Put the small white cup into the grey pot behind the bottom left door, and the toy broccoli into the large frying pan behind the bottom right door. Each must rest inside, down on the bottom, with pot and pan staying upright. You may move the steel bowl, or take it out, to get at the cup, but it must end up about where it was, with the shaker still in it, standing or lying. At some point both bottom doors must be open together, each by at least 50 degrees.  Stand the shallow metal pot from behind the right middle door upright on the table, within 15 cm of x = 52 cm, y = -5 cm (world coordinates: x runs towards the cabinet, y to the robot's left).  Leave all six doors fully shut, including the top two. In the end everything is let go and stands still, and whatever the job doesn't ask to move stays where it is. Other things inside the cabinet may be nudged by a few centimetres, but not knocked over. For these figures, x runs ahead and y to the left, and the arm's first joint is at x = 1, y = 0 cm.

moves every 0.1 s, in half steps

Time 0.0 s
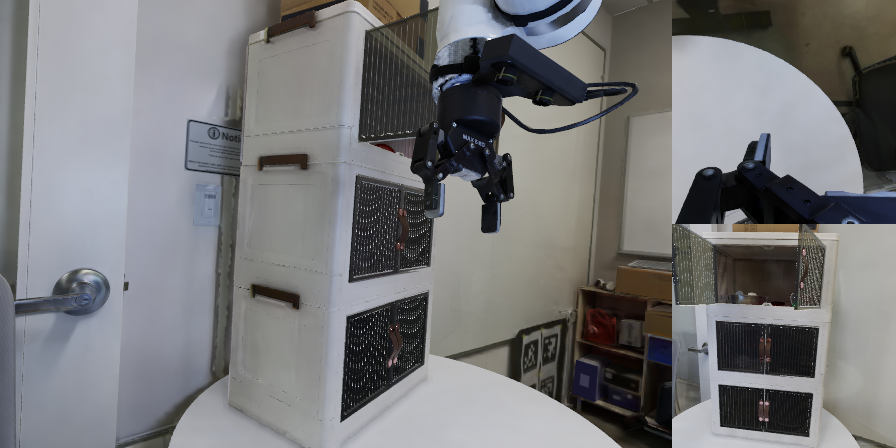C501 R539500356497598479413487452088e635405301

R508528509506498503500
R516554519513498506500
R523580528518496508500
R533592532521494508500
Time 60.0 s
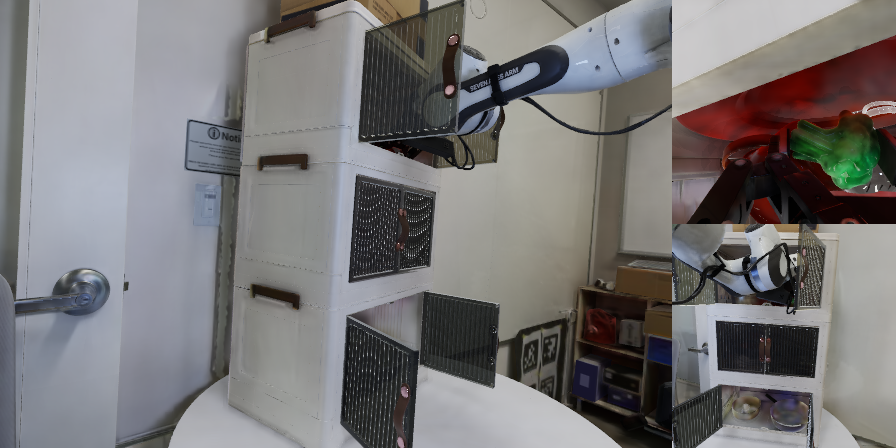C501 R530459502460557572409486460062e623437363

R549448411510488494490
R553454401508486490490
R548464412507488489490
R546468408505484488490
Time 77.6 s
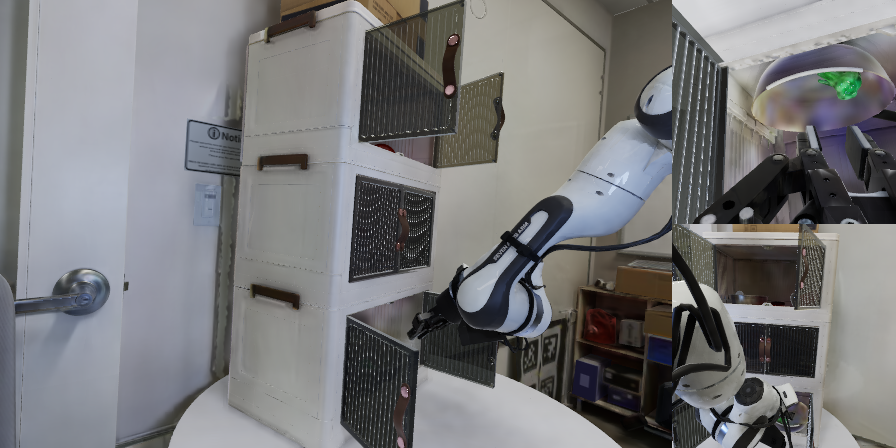C501 R556565476457571556418494444023e630455375

R616388464471490471489
R611388467471490471493
R607392469472490472488
R607392476472490472493e567408428
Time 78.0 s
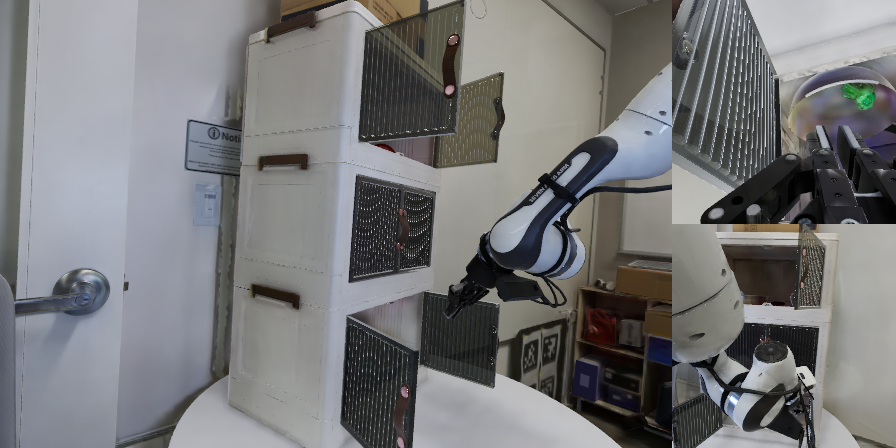C501 R575550473466583543418497442010e641436366

R610394486473492474487
R612394497475492473492
R598420524483494480494
R579442551491494484500
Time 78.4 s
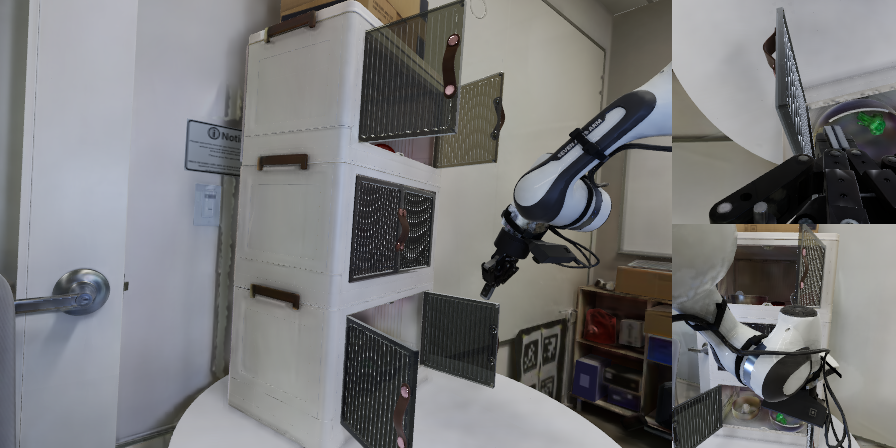C501 R594538471476592531419499441000e648427357

R560462574495496491500
R532476570
R529498580
R529516592
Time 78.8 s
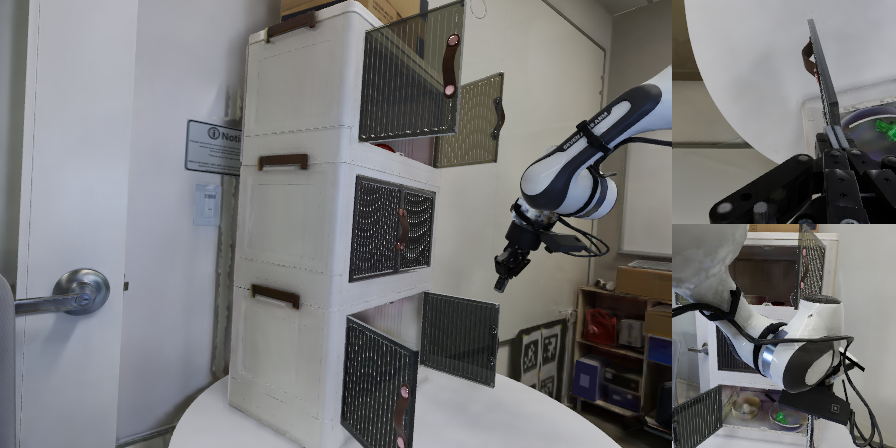C501 R603536475479593529419500441000e651427357

R532526597
R518550578
R502568555
R488564539
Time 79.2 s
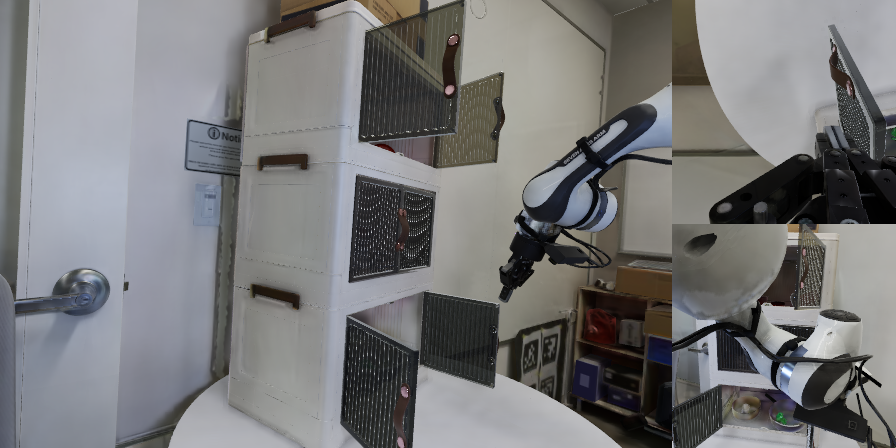C501 R607544479478594527420499441000e653433362

R469550514505496501500
R455534491507496500500
R442516472511496503500
R431500457512494505500
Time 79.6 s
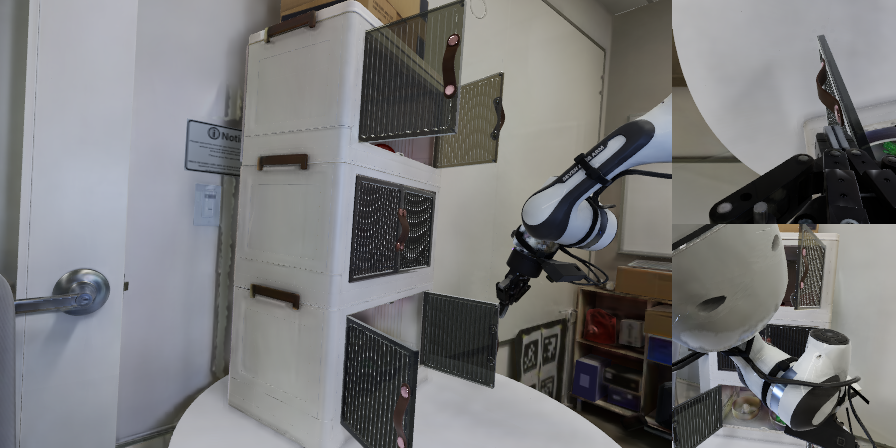C501 R603552475476593528421498439000e653435364

R433488454512496505500
R428478452512494505500
R422474455515496505500
R420472459513496506500
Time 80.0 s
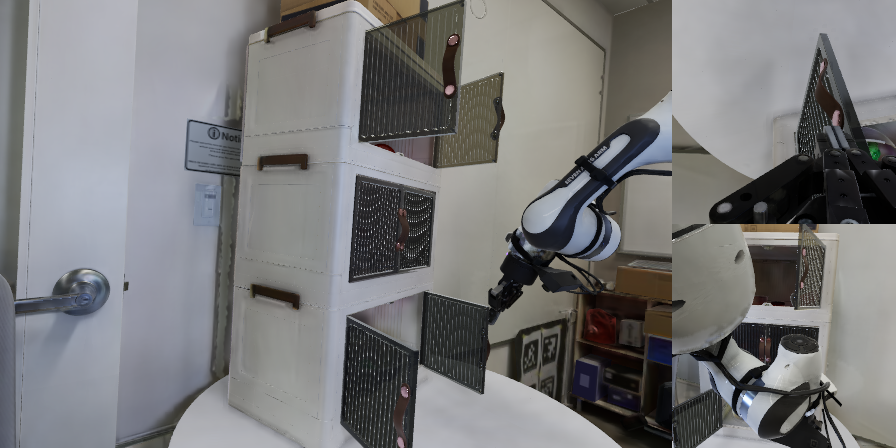C501 R593553465472591530424498435000e651432362

R411474467514496508500
R402474476514494508500
R398474484514494508500
R391474497514494508500
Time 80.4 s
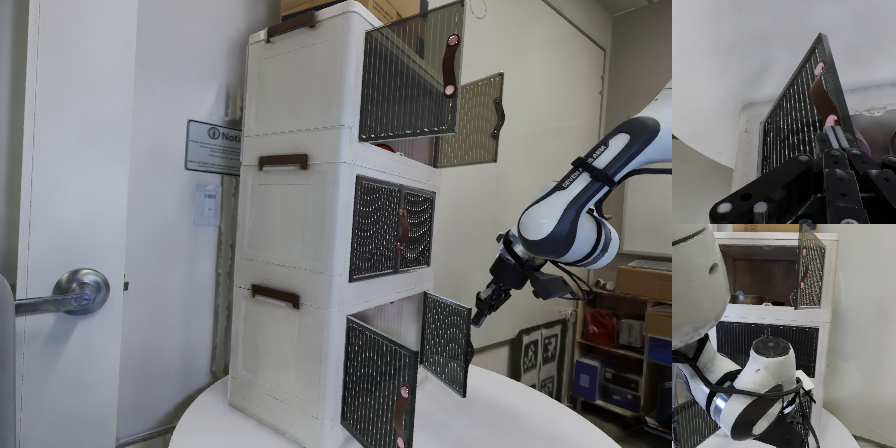C501 R582553458467588533427498432000e648430360

R386474507514496508500
R388476515515496510500
R386480528513496511500
R382482537513494511500
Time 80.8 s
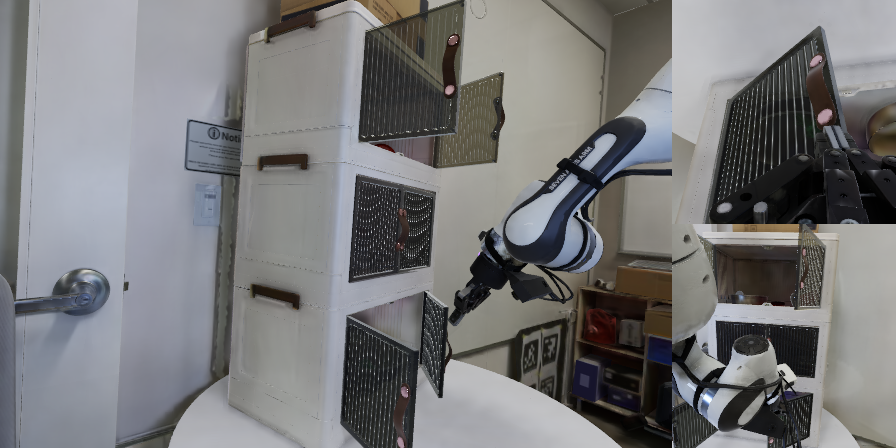C501 R568552455463586536429499430000e642431361

R387486545513494511500
R391490560512494512500
R400494566512496512500
R409496570512496512500
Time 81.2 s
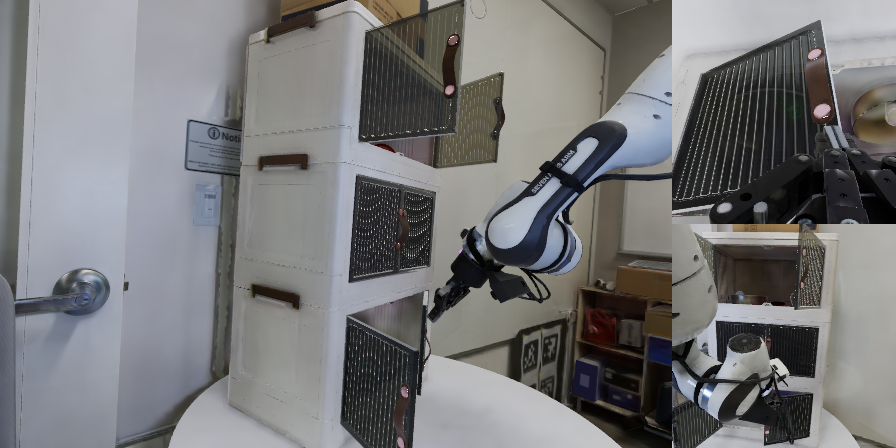C501 R557551457459583538432500427000e638433363

R420496568512498512500
R428496563509498511500
R437496555508498509500
R444494554507500508500
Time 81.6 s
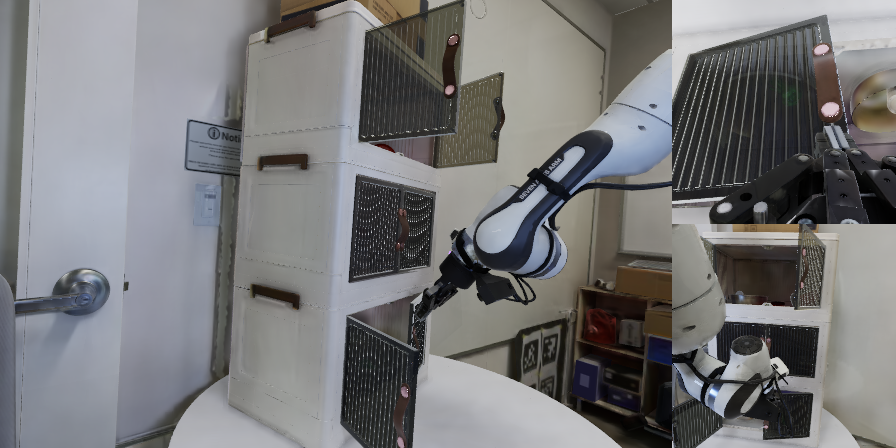C501 R552551460457581539433500426000e636437366

R447492552506500506500
R446492550506500506500
R448492549506500506500
R450494548505500504500
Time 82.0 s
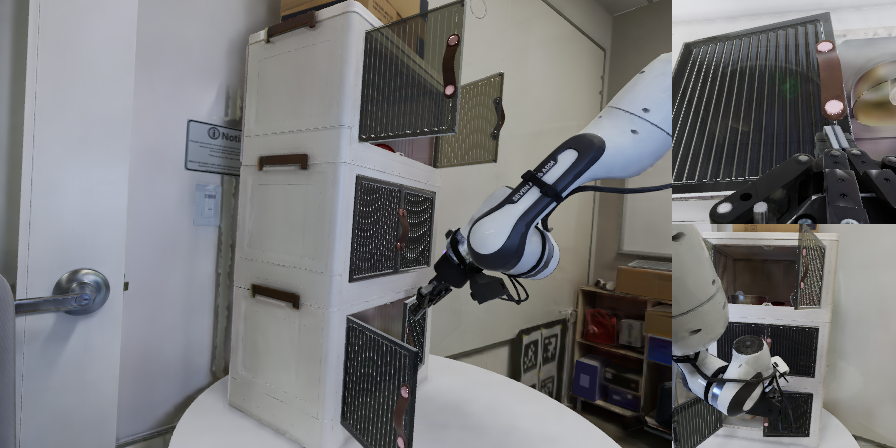C501 R549551462456580540433500426000e634439367

R453496546
R458496543
R462496538
R466496536
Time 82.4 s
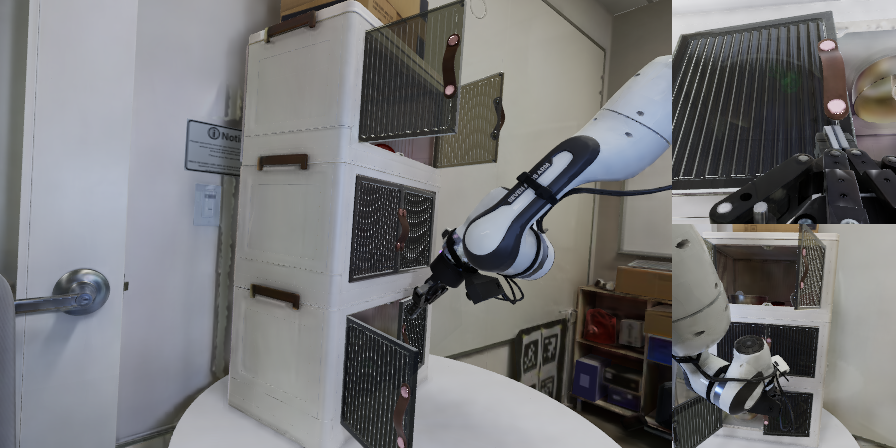C501 R547551464455580540433500425000e633440368

R469496534
R472492535
R479486536
R488480535
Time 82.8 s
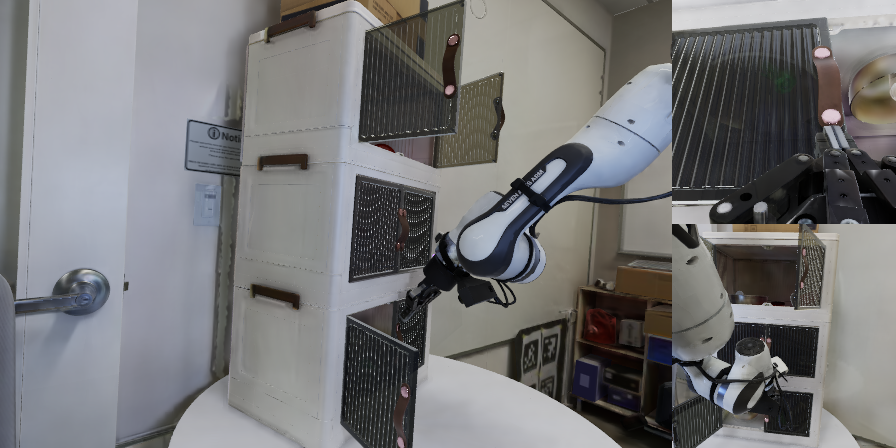C501 R543553465455580539434499425000e632443370

R498478529
R501478521
R497478518
R496478516
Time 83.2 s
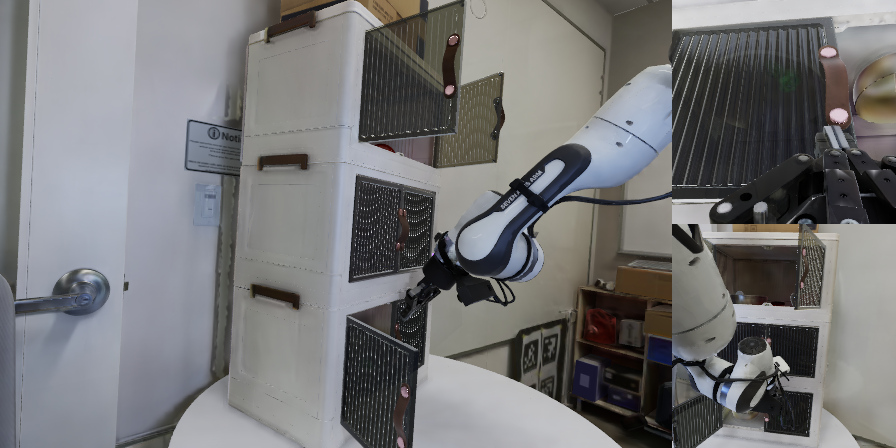C501 R544553466455580539433500425000e632443370

R496478516
R495478515
R495478515
R495478515
R495478515
R495478515
R495478515
R495478515
R507466491
R517452467
R528440442
R530440436
R531446410499500498500
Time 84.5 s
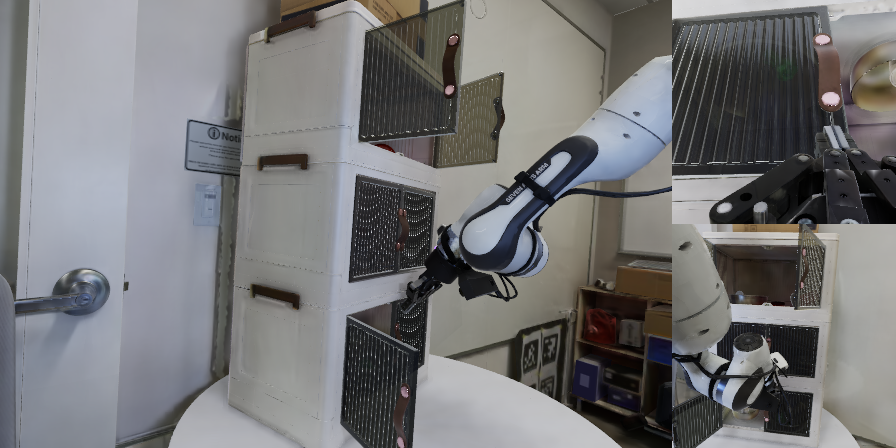C501 R544548464454579541433499426000e633440367

R533456390496498493500
R530462373495498491500
R531470391495498491500
R529474388494498490500
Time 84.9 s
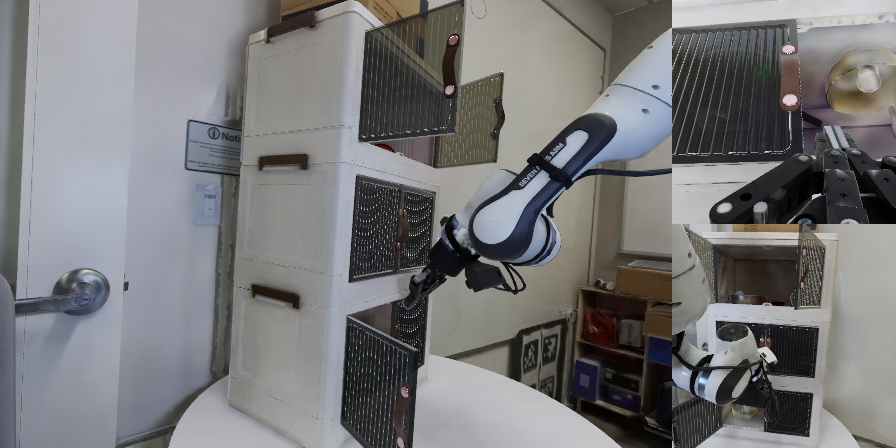C501 R543543453455580539434499425000e633432361

R525476385494498490500
R519478375493498488500
R520482393493498488500
R521482390492498486500
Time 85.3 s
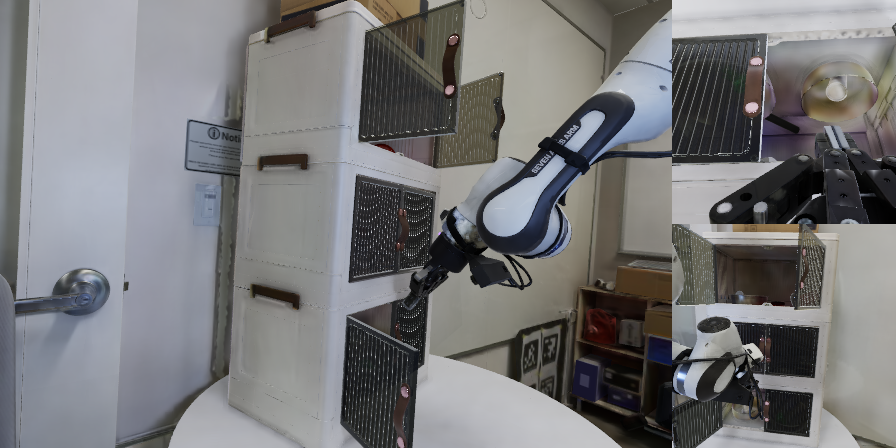C501 R541541441456582536436499423000e632426355

R521482386491500484500
R518482378491500484500
R521484395492500486500
R522484392492500486500
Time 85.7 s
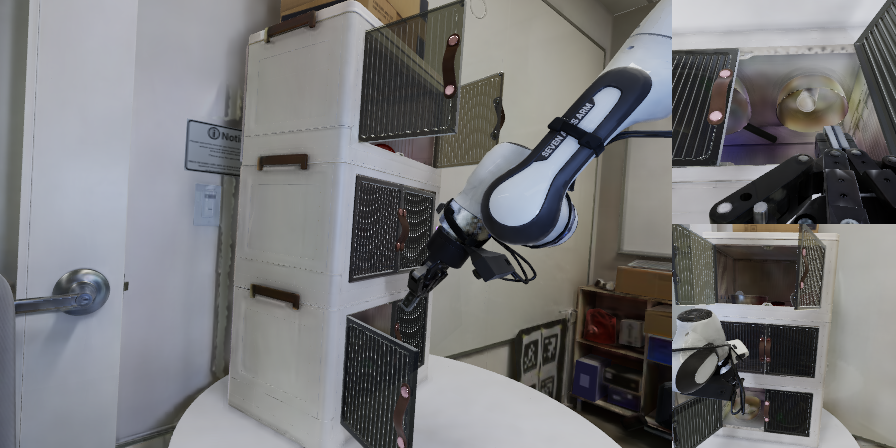C501 R538539429458585532438499422000e630421348

R524484391491500484500
R523486382490500483500
R527488400494500485500
R528488398494500485500
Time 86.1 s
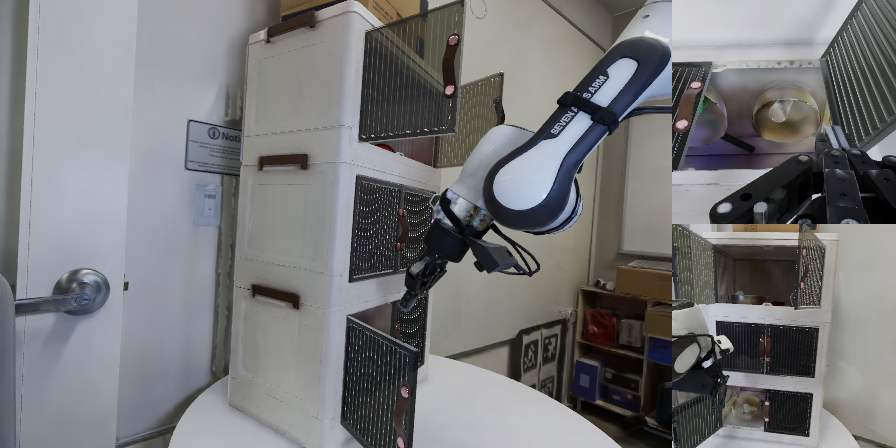C501 R535536417461588528439498421000e629416341

R531488396493500483500
R528488386492500482500
R533490406495502484500
R523494410498502485500
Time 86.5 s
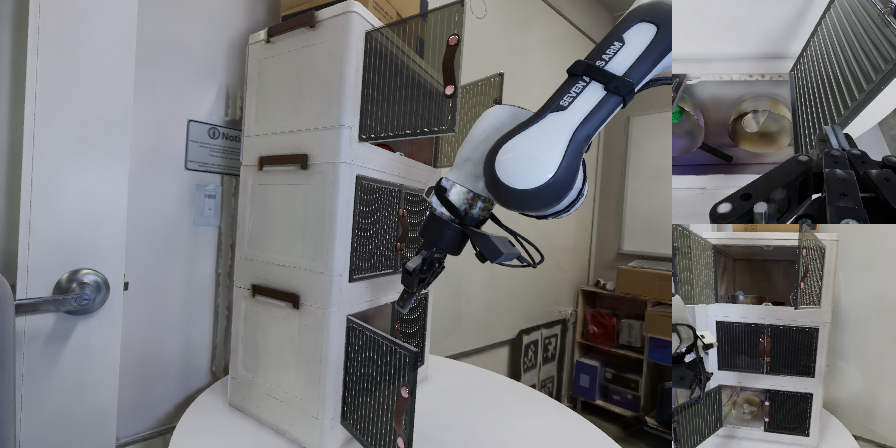C501 R531534405464590524441497419000e628413334

R515500412498502485500
R502504406496502486500
R505506423497502488500
R494508431500502488500
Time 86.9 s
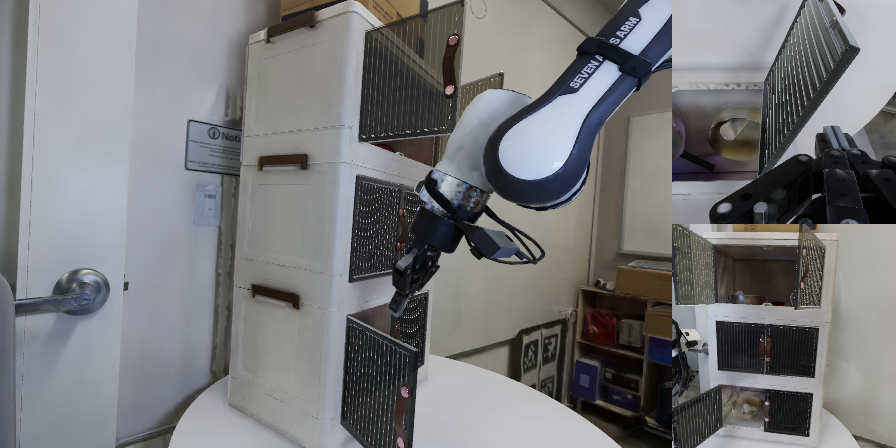C501 R526533394466592521441497420000e625411329

R483514440501502490500
R468518442502502492500
R476516456500502493500
R488544468
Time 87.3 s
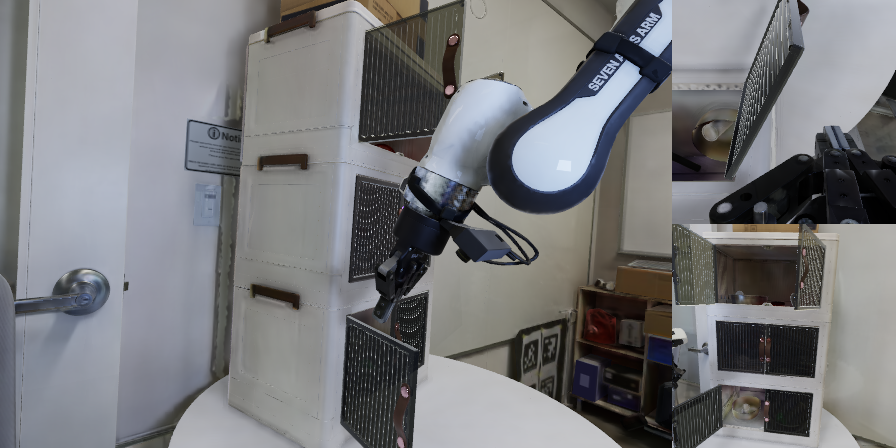C501 R519534386468592523440499420000e622412328

R501572478
R512578486
R528584493
R545582501
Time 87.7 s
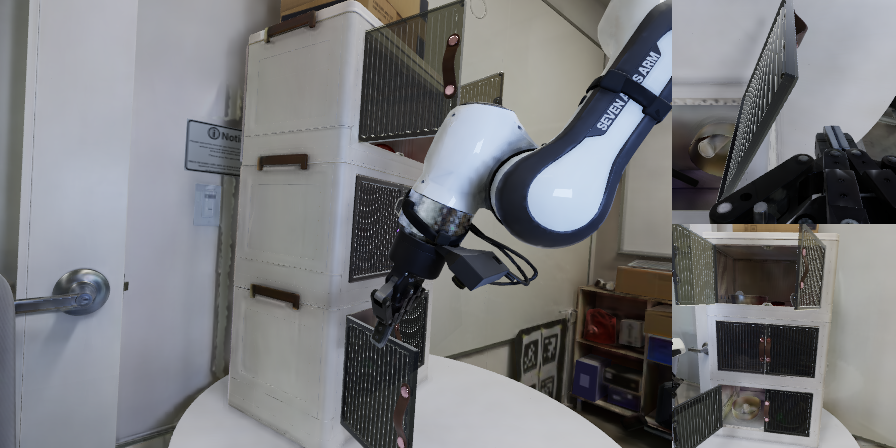C501 R520543385471593523440501420000e619414333

R542558501
R561538508499498503500
R576518511
R580508509502498503500
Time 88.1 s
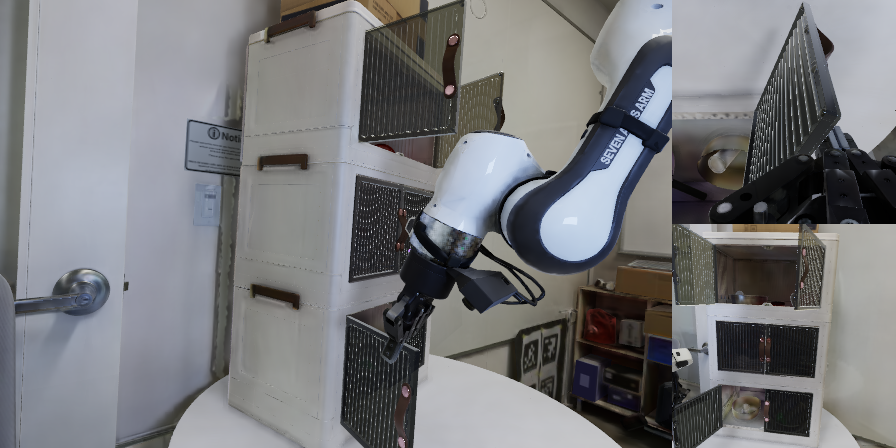C501 R526549390470593523438499421000e619417337

R591504521505496504500
R598500528506494506500
R604498534509494507500
R603496544509494507500
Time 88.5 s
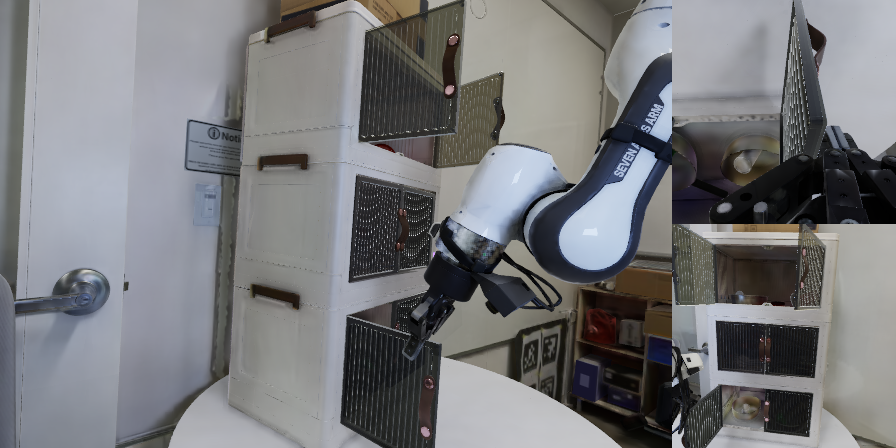C501 R535550398467591525438499422000e623417340

R596496548509494507500
R585496550508494505500
R572498555509494507500
R558502559507492508500
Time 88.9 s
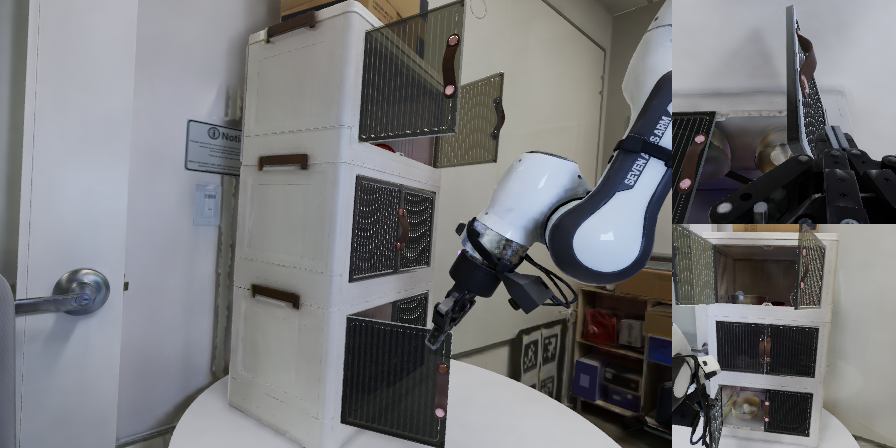C501 R547549409465589529437500422000e629417343

R545506561505492509500
R528506572505492509500
R517506580506492510500
R507506582506492510500
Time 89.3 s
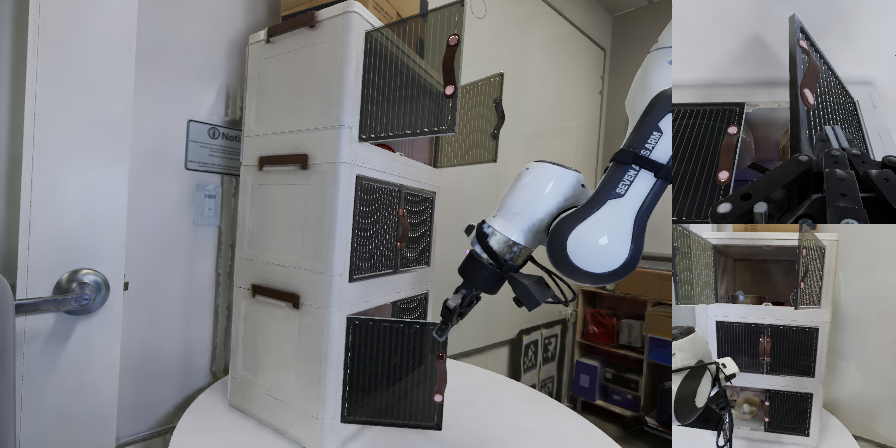C501 R552549421462587531437501422000e634421349

R493506583506492510500
R484506584506492510500
R479506582506492510500
R469508581506492510500
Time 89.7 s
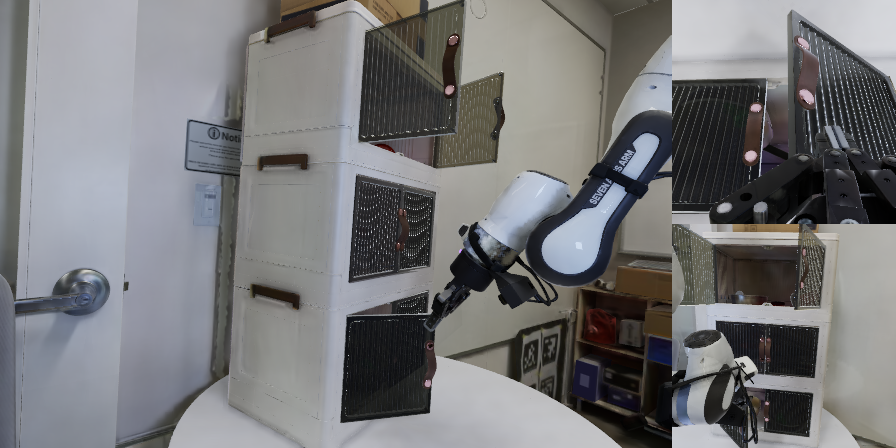C501 R550549435458584534438500422000e637427357

R463508582505492509500
R460508577505494509500
R455508569504494507500
R455508557504494507500
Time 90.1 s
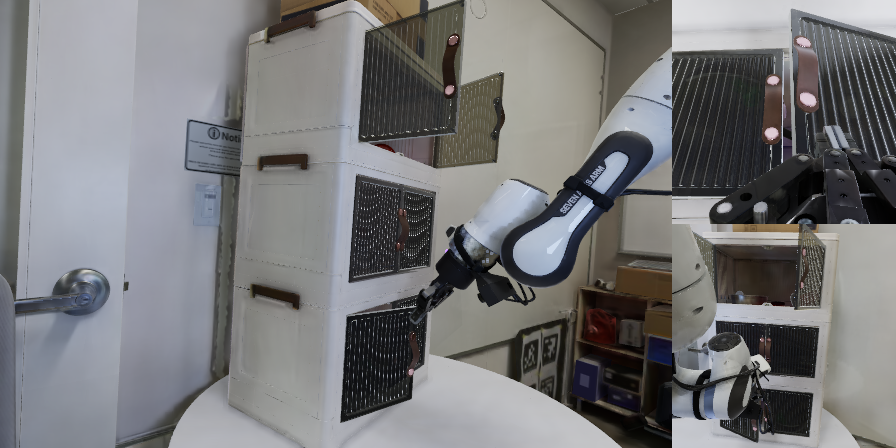C501 R545550447454581536438500422000e638435364

R456508544503492505500
R459506533505492504500
R466504525504494502500e488526519
R474502515504494502500
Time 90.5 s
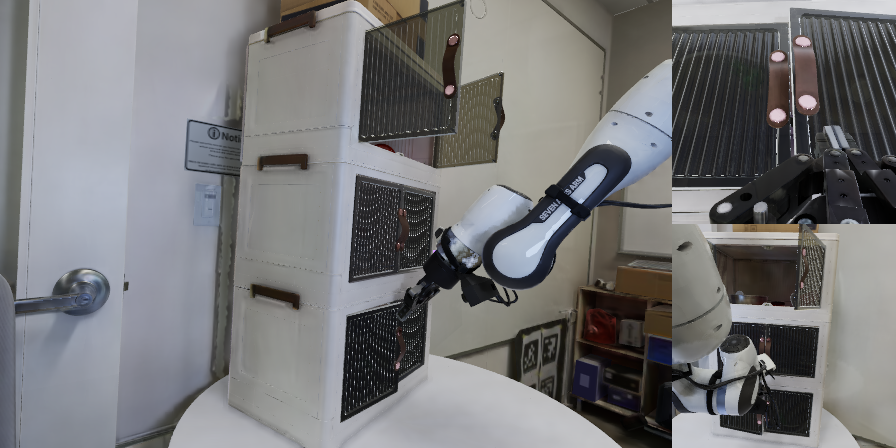C501 R539550454451579537438499421000e637440368

R480502509502494499500
R486502508
R487502505
R484502505
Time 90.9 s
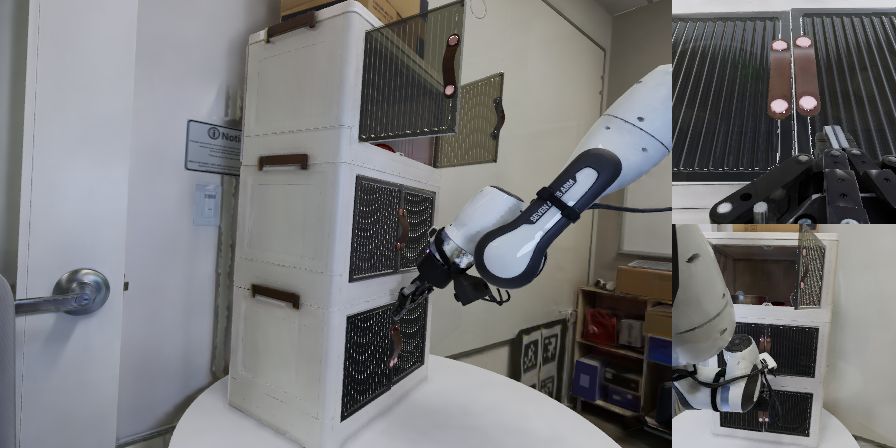C501 R537550456451579537438499421000e636442370

R483502503
R487502501
R488500500
R486498499
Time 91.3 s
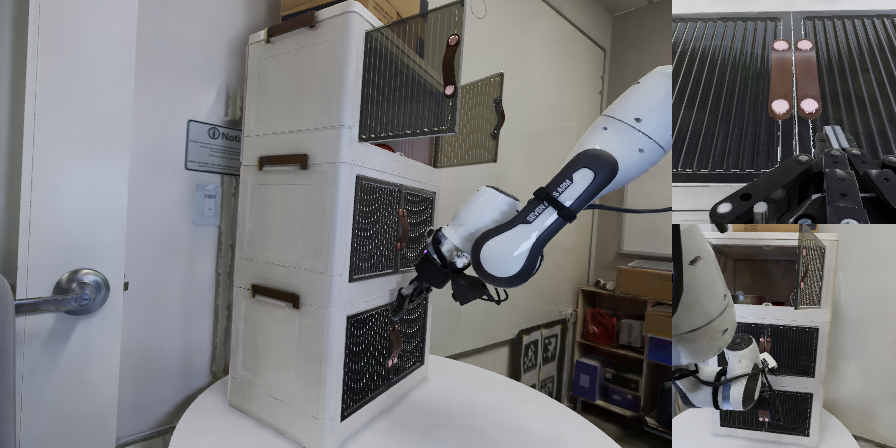C501 R537551457452580537438500421000e635443370

R486496499
R486496499
R486496499
R486496499
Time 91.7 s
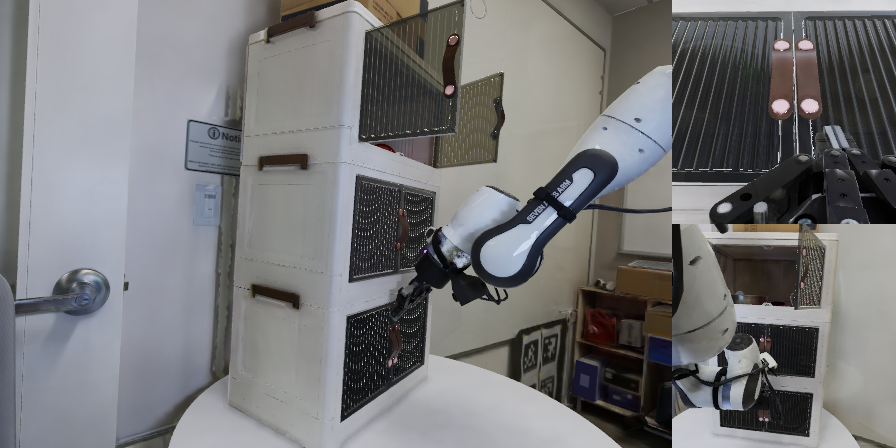C501 R537551457452580537439500421000e636442370

R486496499
R486496499
R486496499
R486496499
R486496499
R486496499
R486496499
R519474477499500503500
R552450455
R586426449498516501500
R620410443496530498500
R636406443494542494500
